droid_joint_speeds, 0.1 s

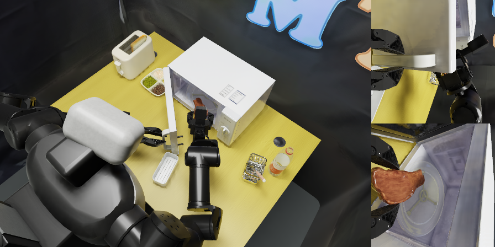R joints -27 -9 43 -85 -24 33 -4, 580 88 101, 70 52 -48, 59 -80 0, 66. L joints 24 63 -23 -127 34 0 -2, 342 101 152, 61 -71 -35, -76 -65 0, 23. Camera 16 -332 1194, 37 34 -86, 67 -74 -1

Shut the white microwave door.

[-0.28, 0.02, 0.23, 0.32, -0.24, -0.16, -0.13, 0.72, 0.00, 0.00, 0.00, 0.00, 0.00, 0.00, 0.00, 1.00]
